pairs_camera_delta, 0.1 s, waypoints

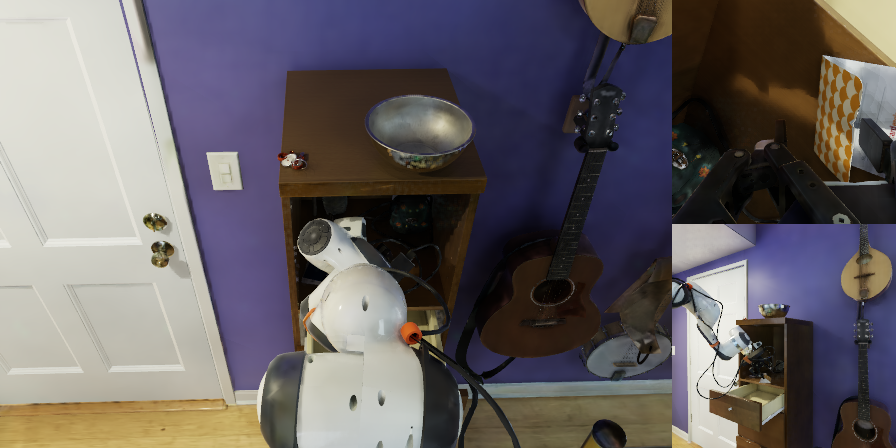R 96 126 1253, 38 30 87, -67 74 4, 56. Camera 1199, 0 -74 -68

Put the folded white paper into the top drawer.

position x=-2 y=+0 z=+0 rotation rx=+0.0 ry=-0.3 rz=-0.3 grip=-40
